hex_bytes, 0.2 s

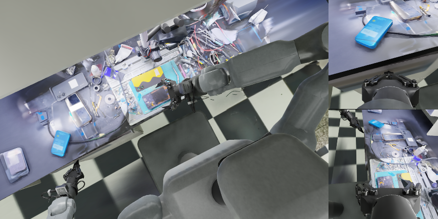R -21 984 185, -60 80 -5, -31 -17 93, 89. L -442 1207 -103, -12 76 63, 98 -1 19, 0. Camera 1144, 0 99 13, 100 0 0

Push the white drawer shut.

8008008008008008000007E480780A7F47DF803FFF
